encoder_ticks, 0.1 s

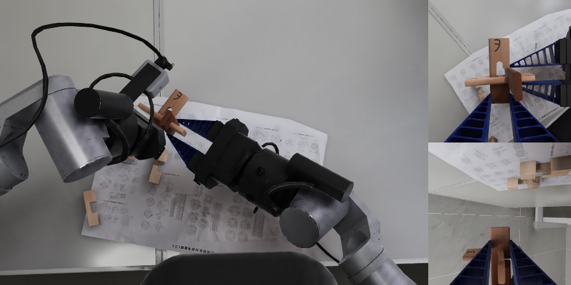R joints -7 -24 33 -105 -57 25 45, 372 48 124, 54 73 -41, -82 57 -6, 28. L joints -47 50 -42 -116 60 81 64, 366 89 150, 21 -31 -93, -63 -77 11, 27. Camera 143 -8 1129, 20 -1 -98, -3 -100 0
1964,1776,2423,854,1404,2333,2556,28,1513,2615,1571,731,2727,2970,2781,27

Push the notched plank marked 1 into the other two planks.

2005,1833,2393,824,1515,2373,2606,0,1513,2615,1571,731,2727,2970,2781,0
